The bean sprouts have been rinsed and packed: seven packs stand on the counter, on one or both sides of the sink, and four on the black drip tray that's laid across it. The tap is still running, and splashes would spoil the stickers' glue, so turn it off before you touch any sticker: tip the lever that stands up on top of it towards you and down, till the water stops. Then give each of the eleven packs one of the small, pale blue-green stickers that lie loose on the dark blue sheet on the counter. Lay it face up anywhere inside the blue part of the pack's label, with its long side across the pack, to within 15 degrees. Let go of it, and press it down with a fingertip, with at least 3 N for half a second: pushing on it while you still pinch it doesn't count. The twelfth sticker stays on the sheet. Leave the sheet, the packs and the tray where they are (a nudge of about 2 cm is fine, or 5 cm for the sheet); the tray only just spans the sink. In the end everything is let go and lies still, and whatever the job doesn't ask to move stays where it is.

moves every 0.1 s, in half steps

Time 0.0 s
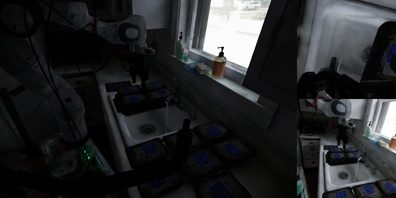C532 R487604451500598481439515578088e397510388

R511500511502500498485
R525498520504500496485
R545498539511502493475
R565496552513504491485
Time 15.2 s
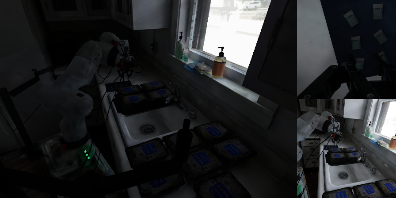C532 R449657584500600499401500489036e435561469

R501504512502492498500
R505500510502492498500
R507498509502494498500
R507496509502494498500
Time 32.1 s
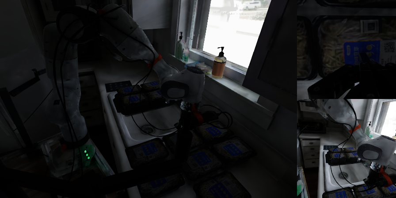C532 R546645398501600500408501460000e445516400

R498518500
R498522500
R498526500
R498526500
R498528500
R498528500
R498528500
R498528500
R498528500
R498528500
R498528500
R498528500
R498528500
R496506506
R491486509
R482474525
R471464540
R456456559500504502500
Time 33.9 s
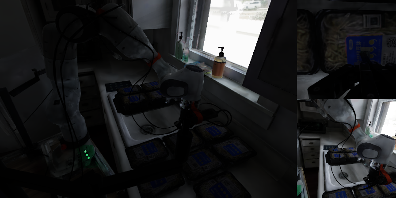C532 R546643402502600500409502459000e443515400

R443448568498508502500
R433446572498508502514
R429448569496508502506
R428450563496506502500
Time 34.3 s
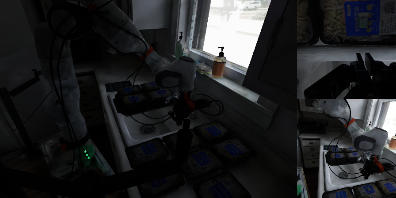C532 R539637415502600502408502461009e436513401

R430454559494506502500
R430456559494506502505
R432458558494508502505
R432460560494508502507
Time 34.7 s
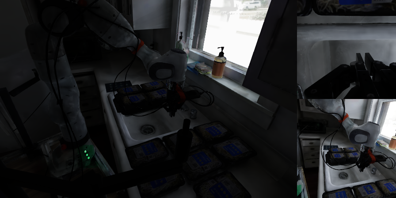C532 R531632426501600503407502462011e428511400

R434462560494508502500
R434462558492506499500
R436464560492506499504
R436466560492506499505
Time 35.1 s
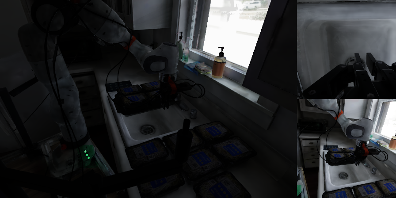C532 R524629437501600503407502463016e423510400

R438466558492508499500
R438468558492508499505
R438470558494508500500
R440472558494508500500
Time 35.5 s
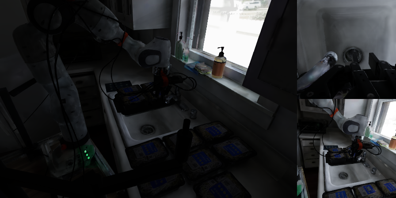C532 R515625450501600502406502465025e418509400

R440474560494508500500
R440476562494508502500
R440476562494508502500
R442478564496508502509
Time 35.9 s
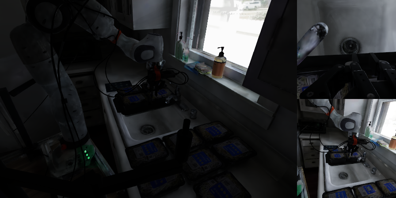C532 R507623462501600501406502466026e415509401

R443478568496508502509
R445478568496510502506
R447478573496510502500
R449480575498510502500
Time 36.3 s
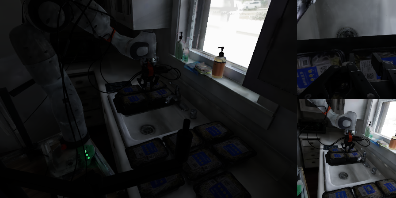C532 R499622473502600501406502467034e414509402

R451482575498510502500
R451488577496510502500
R453492579496510502500
R454496581496508504500
